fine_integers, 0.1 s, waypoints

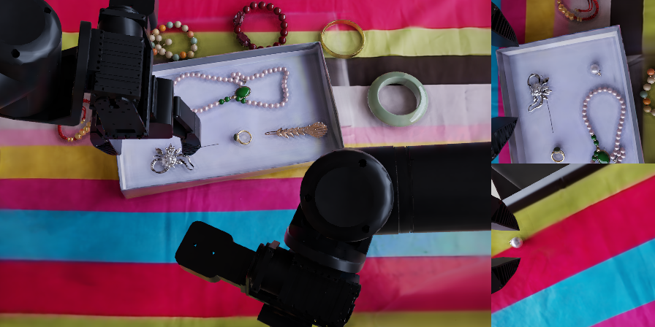R 246 -42 33, 1 0 -100, 91 -42 1, 31. L 445 127 75, 0 0 -100, -2 -100 0, 77. Camera 145 7 851, 34 0 -94, -1 -100 -1
24627,-4213,3311,26399,16908,39,3084,44486,12706,7525,31409,-242,14,7698

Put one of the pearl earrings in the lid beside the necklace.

24537,-4146,2757,26404,16942,-16,2968,44597,14089,9135,31356,-302,95,7954
